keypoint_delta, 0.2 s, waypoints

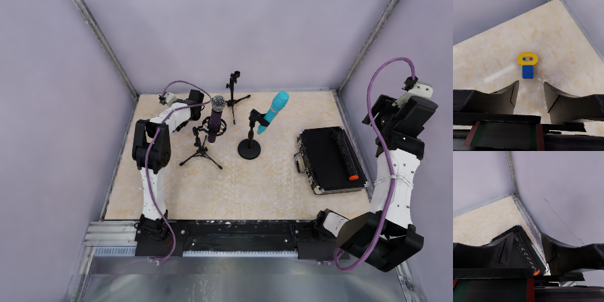R 508 565 437, 43 37 82, 88 0 -47, 64. L -277 782 606, -74 55 40, 47 -1 88, 62. Camera 862, -3 87 49, 100 4 0

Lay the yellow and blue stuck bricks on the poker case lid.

R500500500496500502504500498 L500505498492494501490489491
